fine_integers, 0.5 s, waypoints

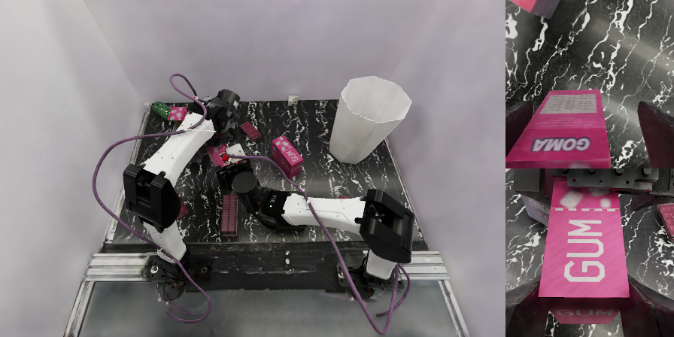R 285 152 214, 85 51 -15, 51 -86 1, 54. L 391 204 192, 48 30 -83, 50 -87 -3, 92. Camera -103 45 850, 51 4 -86, 3 -100 -2
28462,15239,21396,-20717,-5776,-17912,5404,39106,20385,19186,-27527,-7177,-8401,9205

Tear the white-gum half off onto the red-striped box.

28480,15331,20860,-20852,-5822,-17885,1378,38481,20615,20301,-27373,-7351,-8602,9245
